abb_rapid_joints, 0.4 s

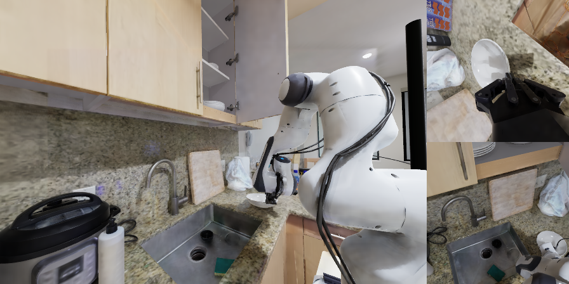R joints -64 19 18 -148 11 200 -101, 389 -421 225, 40 -41 -82, -56 60 -57, 6. Camera 39 401 590, 70 -71 1, -71 -70 -2
MoveAbsJ [-63.5,18.8,18.3,-147.8,10.6,200.2,-101.0], vmax, fine, tool0;
g_MoveTo 5.6;

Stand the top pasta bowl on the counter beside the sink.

MoveAbsJ [-63.6,23.1,17.7,-144.7,9.4,203.2,-102.4], vmax, fine, tool0;
g_MoveTo 0.4;
